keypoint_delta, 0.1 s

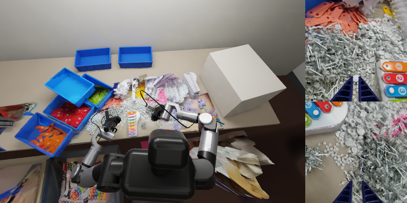R 29 1173 503, -37 88 30, 51 -7 86, 15. L -280 1173 491, 5 64 76, 96 -24 13, 10. Camera 1284, 2 88 48, 100 -2 0

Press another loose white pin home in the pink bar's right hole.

R516498506509506493513505500 L511505500492494505510488509
